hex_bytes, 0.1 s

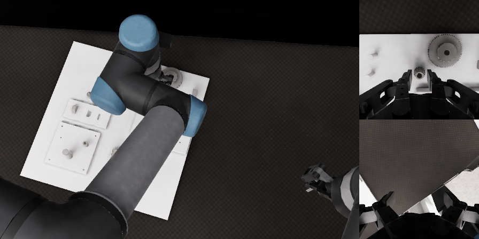R 270 801 80, 1 100 -1, 75 -1 -66, 85. L -80 1073 410, 0 100 0, 96 0 -29, 28. Camera 1111, 0 96 28, 100 0 0

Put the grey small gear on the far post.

800800800800800800002800800800800800800BE9
